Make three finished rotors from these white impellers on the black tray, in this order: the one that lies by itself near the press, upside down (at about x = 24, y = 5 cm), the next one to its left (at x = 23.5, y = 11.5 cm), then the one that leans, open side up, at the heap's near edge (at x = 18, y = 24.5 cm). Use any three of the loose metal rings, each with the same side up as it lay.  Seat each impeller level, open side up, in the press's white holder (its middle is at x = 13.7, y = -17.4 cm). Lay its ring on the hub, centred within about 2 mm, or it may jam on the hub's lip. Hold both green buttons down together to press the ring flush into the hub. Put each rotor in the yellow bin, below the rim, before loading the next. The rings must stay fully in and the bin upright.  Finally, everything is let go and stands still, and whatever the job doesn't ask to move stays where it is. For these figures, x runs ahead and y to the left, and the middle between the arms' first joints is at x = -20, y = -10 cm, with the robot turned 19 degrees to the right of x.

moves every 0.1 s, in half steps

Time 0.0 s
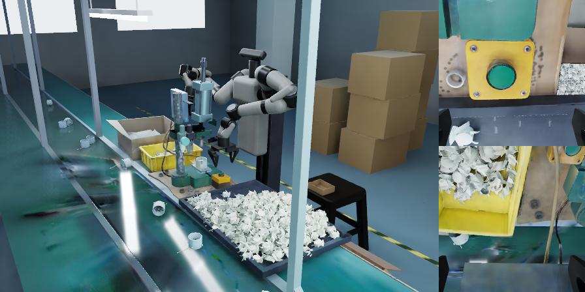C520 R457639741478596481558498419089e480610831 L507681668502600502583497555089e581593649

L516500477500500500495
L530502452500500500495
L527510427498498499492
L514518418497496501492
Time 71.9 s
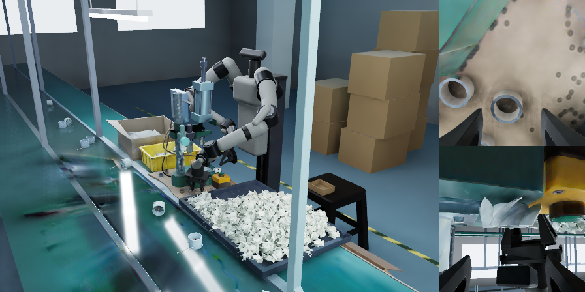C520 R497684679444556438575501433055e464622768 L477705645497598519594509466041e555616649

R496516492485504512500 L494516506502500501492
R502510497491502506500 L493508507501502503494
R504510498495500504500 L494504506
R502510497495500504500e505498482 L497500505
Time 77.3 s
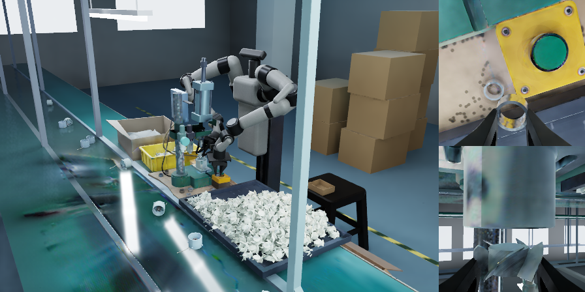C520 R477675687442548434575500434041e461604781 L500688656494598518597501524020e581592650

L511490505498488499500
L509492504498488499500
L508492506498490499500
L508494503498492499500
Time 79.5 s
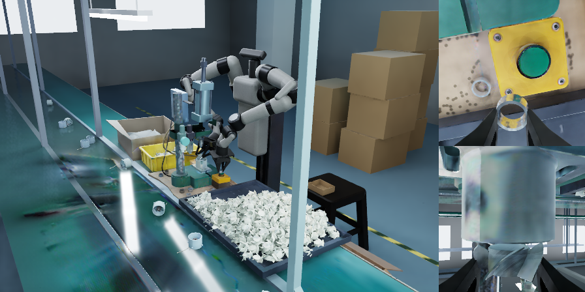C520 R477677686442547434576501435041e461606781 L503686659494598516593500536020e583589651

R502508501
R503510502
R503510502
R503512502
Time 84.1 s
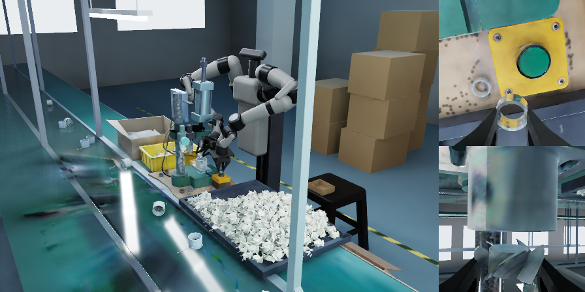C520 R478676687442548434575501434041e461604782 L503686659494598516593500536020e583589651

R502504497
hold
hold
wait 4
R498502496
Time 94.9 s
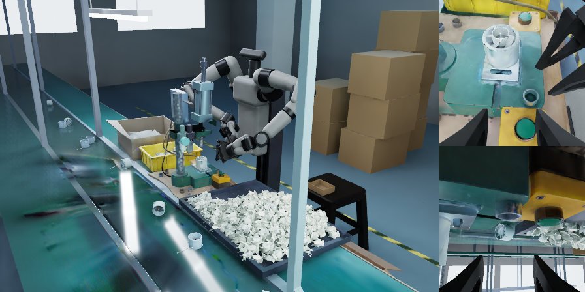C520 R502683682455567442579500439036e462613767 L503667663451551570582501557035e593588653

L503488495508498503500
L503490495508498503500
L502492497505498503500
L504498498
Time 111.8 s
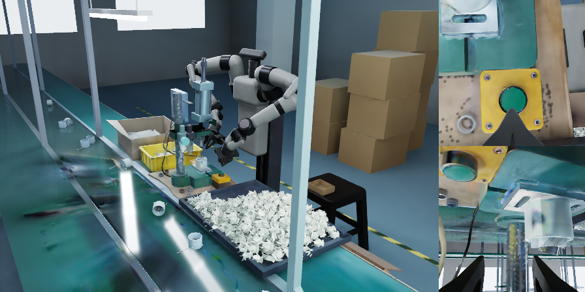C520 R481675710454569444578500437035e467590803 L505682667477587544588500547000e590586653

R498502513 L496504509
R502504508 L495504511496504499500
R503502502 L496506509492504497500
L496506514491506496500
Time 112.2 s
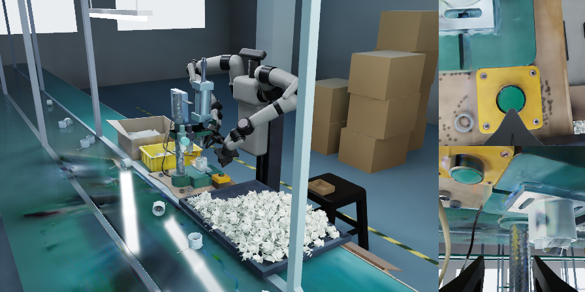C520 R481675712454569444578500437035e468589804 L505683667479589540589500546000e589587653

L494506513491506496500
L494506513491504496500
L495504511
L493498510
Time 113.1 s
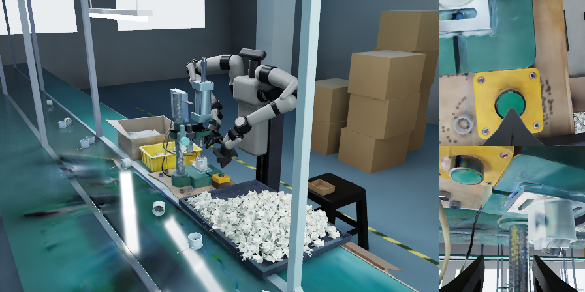C520 R481675712455569444578500437035e468589804 L505685668482592536589500545000e588588652

L498498503
hold
hold
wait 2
R488514504504510498495 L502506501
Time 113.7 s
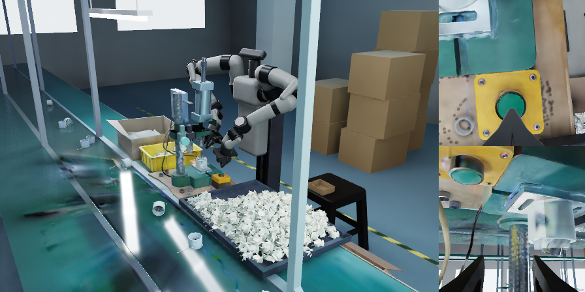C520 R481676712455570445577500437035e468589804 L504684669482592536590500544000e587588652

R477530509505518496495 L503510499
R467544514506530494492 L503514499
R458548515506534494492 L501514498
R473532508503524495492 L503514499
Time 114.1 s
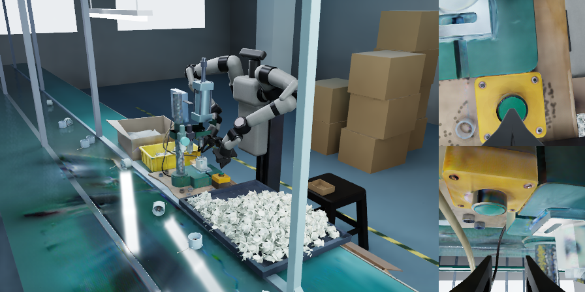C520 R477683714450574455567500426024e466594802 L504685669482592536590501544000e587588652

R476528508503520495492 L504514498
R473528508503522495492 L503514495
R476524508504518498492 L503514495
R491524503502510501494 L504520498
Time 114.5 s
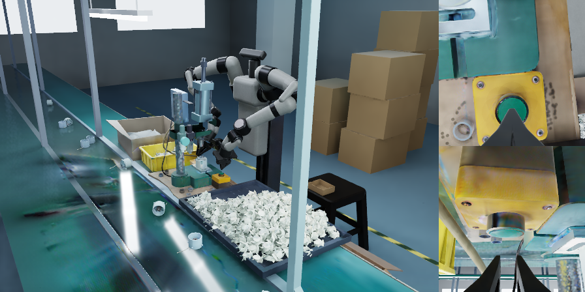C520 R474688716447577463558500418010e465599801 L504687669482592535590501544000e586590651

R494522498499506502495 L503524499
R494518498500504500495 L504522498
R496514499 L504520498
R494512498 L502518497
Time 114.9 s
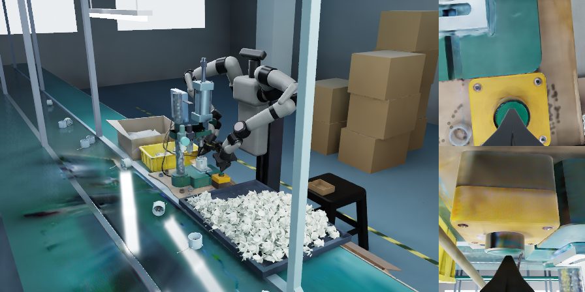C520 R474692716447577464557500418000e464602799 L504691669482592536590501544000e585591651

R491514499 L502518497
R492508497 L502514497
R491512499 L504512498
R491512499 L504516498
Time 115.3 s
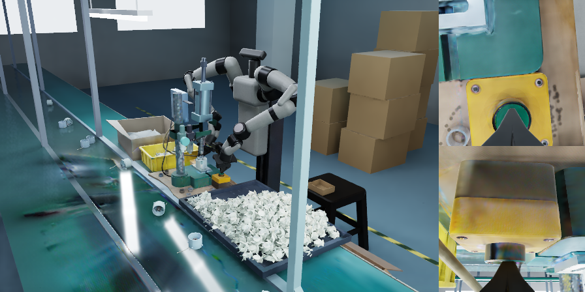C520 R474693716447577464557500418000e464603799 L504692669482592536590501544000e585592650

R491512499 L504516498
R491508499 L502516497
R491510499 L502516497
R491510499e501514503 L504516498
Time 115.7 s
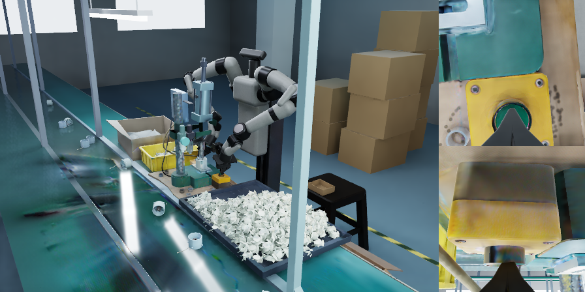C520 R474694716447576463557500418000e464604799 L504692669482592536590501544000e585593650

R491510499e501514503 L504516498
R492510502 L504514498
R492508504 L502514497
R492508504 L502514497
R492510504 L502516497
R492508504 L504514498
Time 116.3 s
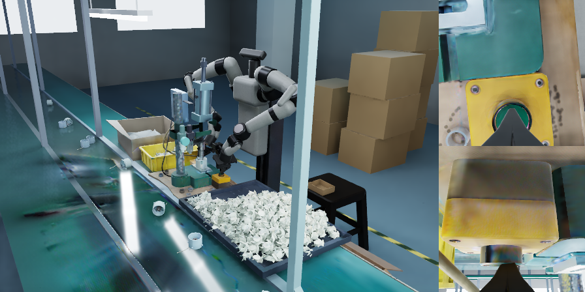C520 R474694715447576463556499417000e464605799 L504693669482592536590501543000e585593650

R492508504 L504514498
R492508504 L504514498
R492510504 L504514498
R492510504 L502510497
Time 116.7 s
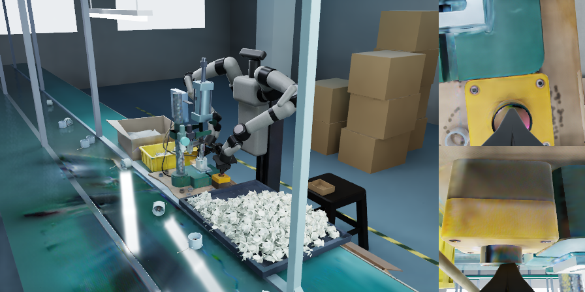C520 R474694715447576463556499417000e464604799 L504693669482592536590501544000e585593650

R492508504 L502510497
R503480499502500501540 L507478490501500498540
R512450496501500503540 L512446482501500498540
R532438478497490505540 L523444472495508497540
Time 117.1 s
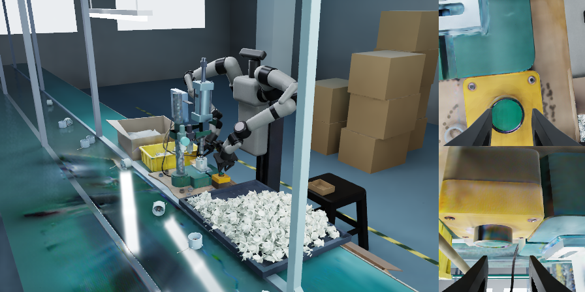C520 R476688714447576461558499419036e464602799 L506688668483592537591500542035e586590651

R534446467494480508524 L535460463486514496519
R536460471496478509512 L538476465484516494507
R527458456494480508500 L538486472486518493500
R520458441494482508500 L536494471486520493500
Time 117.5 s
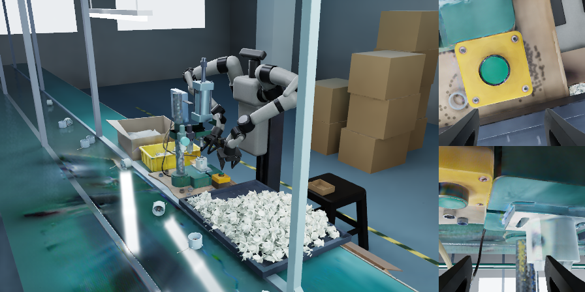C520 R483680707450572452569500428054e463599796 L511684662490595528595501530048e590584654

R512458436494482508500 L538498472486520493500
R501460431493488507500 L543498469484520492500
R489466430495492504500 L545498465481522492500
R487476443496496502500 L535496473484518494500
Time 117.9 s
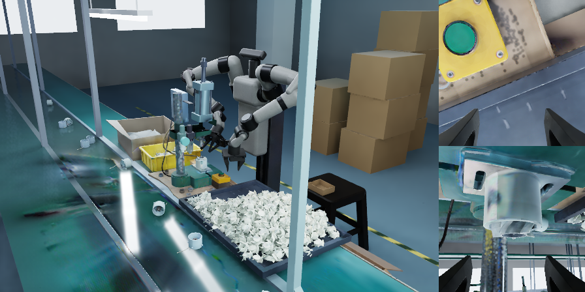C520 R484673694452568445575499434054e462598790 L518684656498598517599500516048e593582656

R490492476 L539496474484520492500
R498502496 L547496466480526491500
R497504501 L554498459476530489500
R497504501 L555496457476530489500
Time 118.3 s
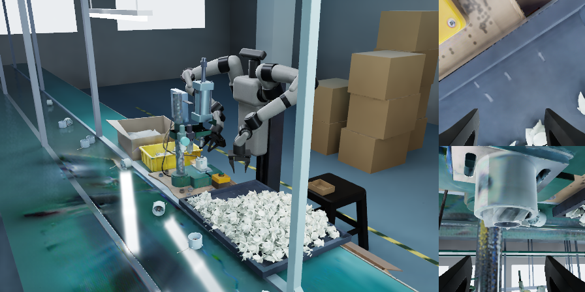C520 R483672692452568444575499434054e461598789 L527683650505600502600495496048e596579659

R496502499e501486488 L554496459476528489500
R496502499e501484488 L554496459476528489500
R495498497 L558502457476528489500
R497498498 L559504455476528489500
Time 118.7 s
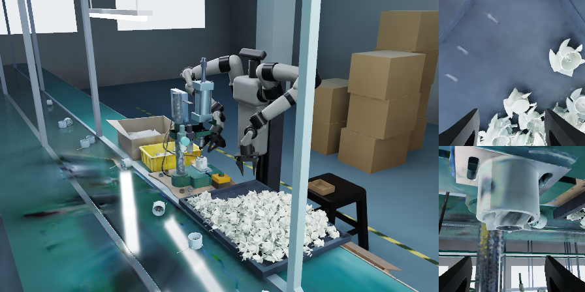C520 R483672693452568445576500435054e461597787 L537684642510598483596486477048e600577662

L562512455478526490500
L562516455478526493500
L549514466486518496500
Re502484489 L550516469488514492500
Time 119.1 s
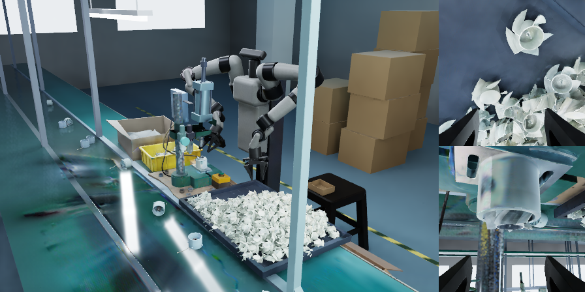C520 R483672692452568445575500434054e461596787 L545686634509594468590479463048e603576665

Re502482487 L548516465486514493500
L552520470488512492500
L543516476492508494500
L533510476492508494500
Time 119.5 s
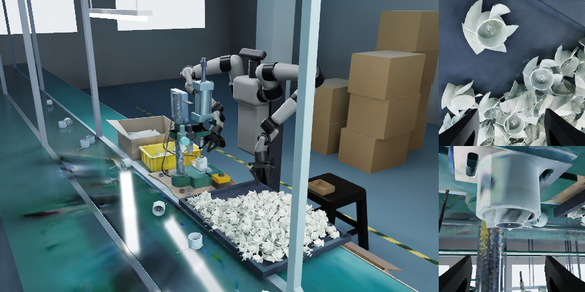C520 R482672692452568444575500434054e462595786 L551688630508592461586473456048e604576665

L532510481493506496500
L529508481495504497500
L527508485495502497500
Re502486489 L523506487495502497500
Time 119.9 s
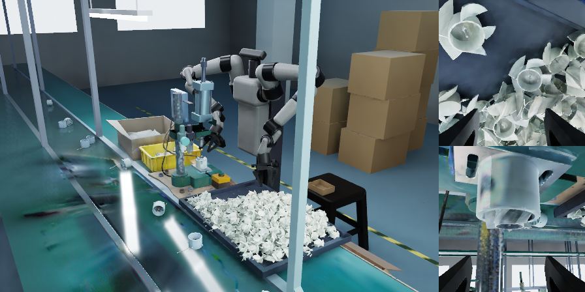C520 R483672692452568445575500434054e462594786 L554690627507590456583470453048e604576666

Re502486489 L522506488
L523504487496500495500
L523504487496502495500
L522506488
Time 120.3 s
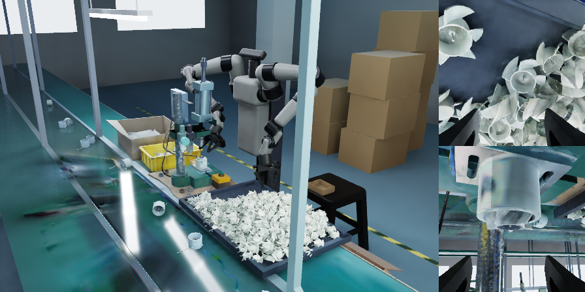C520 R483672692452568445575500434054e462593785 L555691626507589455581469451048e604576666

L521504490
L516502494
L513502495
L512502496
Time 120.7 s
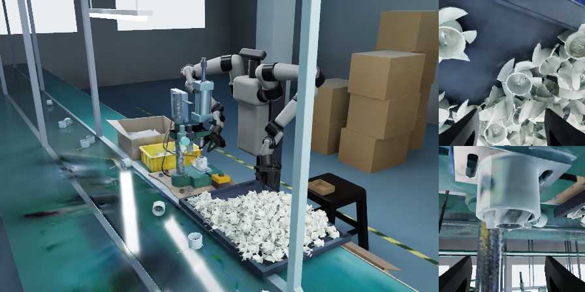C520 R483672692452568444575500434054e462593785 L556691625507589454581468451048e604576666

L512502496
L512502496
L511500495
L508500496
hold
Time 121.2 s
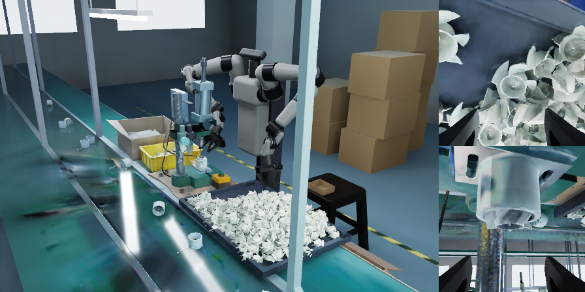C520 R483672692452568444575500434054e462593785 L558691625508589454582468452048e604576666

hold
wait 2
R494504494496500507500 L503520492499502502500
R491510489489500512500 L506538484498502503500
R488512485486500514500 L508546481
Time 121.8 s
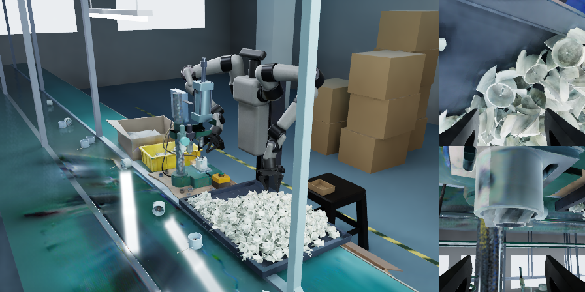C520 R481673690449562441576500435054e462594783 L560695621508588453582467453048e603577664

R490514486487500513500 L496542492502504504500
R492508490492500509500 L492526494
R492510490490500508500 L493518496
R492510487488500511500 L492516497
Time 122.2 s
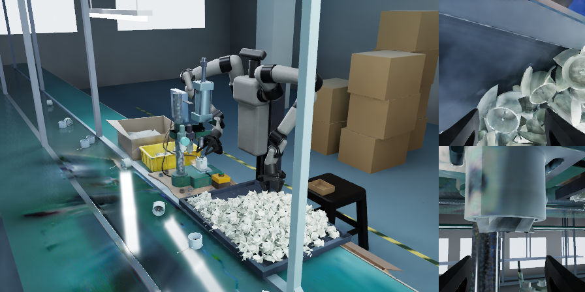C520 R479675688445553435576500435054e461599781 L561700620507588453582468452048e601580662

R493512493493502507500 L492512497
R499510494495502504500e498530503 L493506500
R496508495495500504500e498528506 L494504501
R492512497498502503500 L494502501
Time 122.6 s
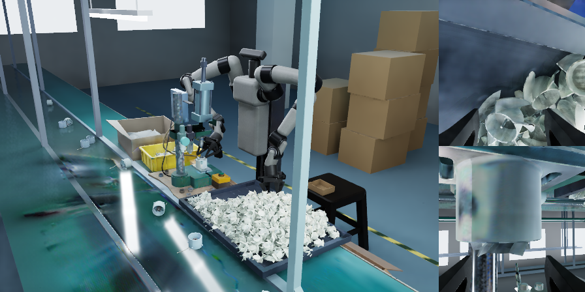C520 R479678687444549433576499435054e461604780 L561701620507588454582468452048e600581661

R489508498499502504500 L493502500
R494506494 L493502500
R496506492 L494502501
R496506492 L496500499
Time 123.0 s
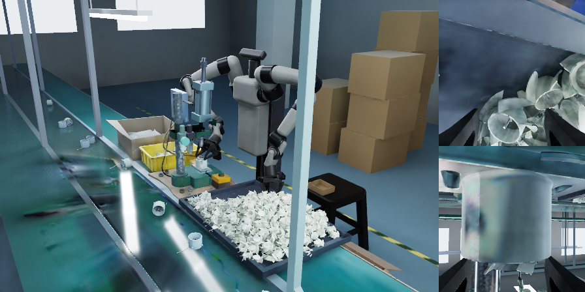C520 R478679686443549434576501435054e461606779 L560701620507588454582469452048e600581661

R497502493
R498500496
R498496496
R498496496
R498496496
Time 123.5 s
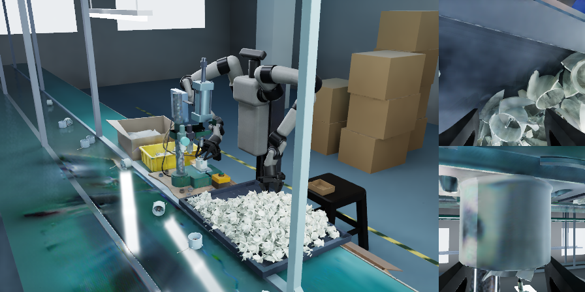C520 R478680686443549434576501435054e461606779 L560701620506588454582469452048e600581661

R498496496
R497496498
hold
hold
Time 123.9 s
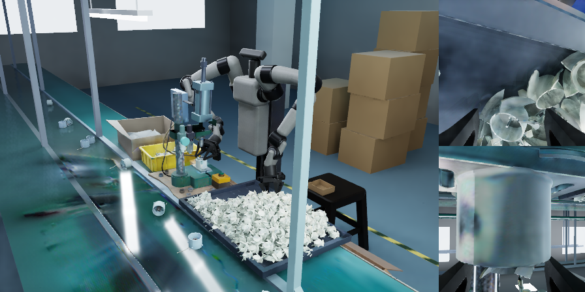C520 R478679686443548434576501435054e461606779 L560701620506588454582469452048e600581661

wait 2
L500504500
L500508500
L500506500
L500504500
hold
